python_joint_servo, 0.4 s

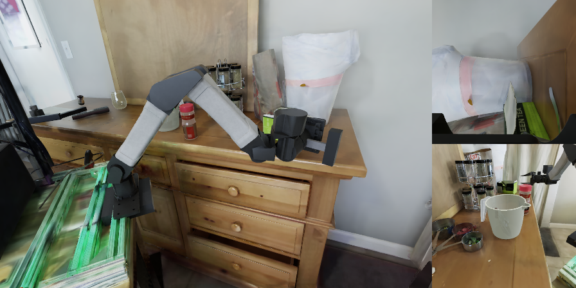R joints -26 131 82 46 -57 88, 547 -81 86, 85 52 -4, -5 0 -100, 48. Camera 119 -593 355, 26 85 -46, 94 -33 -8
arm.servo_j([-0.453, 2.289, 1.423, 0.797, -0.998, 1.533])
arm.gripper.move(0.048)

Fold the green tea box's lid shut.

arm.servo_j([-0.451, 2.345, 1.415, 0.908, -0.997, 1.590])
